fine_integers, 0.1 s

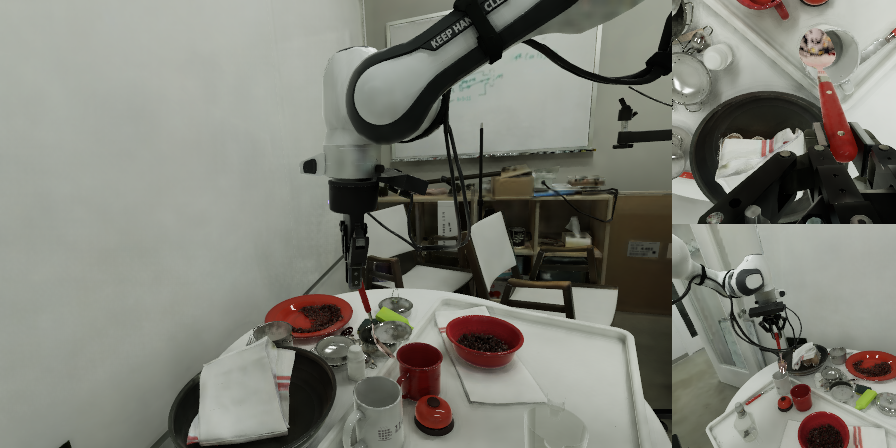R 692 116 295, 4 5 -100, -67 74 1, 17. Camera 388 575 527, 57 -79 -24, -82 -57 -8
69226,11603,29472,-11014,28792,552,1740

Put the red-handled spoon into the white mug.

69741,14883,29185,-10729,29145,274,0
